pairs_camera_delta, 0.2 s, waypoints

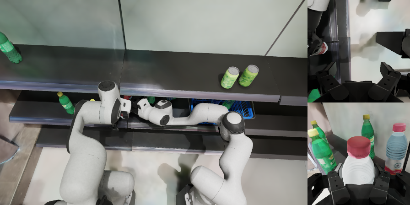R -184 5 1249, -76 -29 58, 63 -55 55, 58. L -202 109 1047, -3 55 84, -4 84 -55, 85. Camera 1250, 2 -54 -84

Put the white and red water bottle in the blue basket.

R: position x=+3 y=-2 z=-5 rotation rx=+0.2 ry=-0.1 rz=+0.2 grip=-39
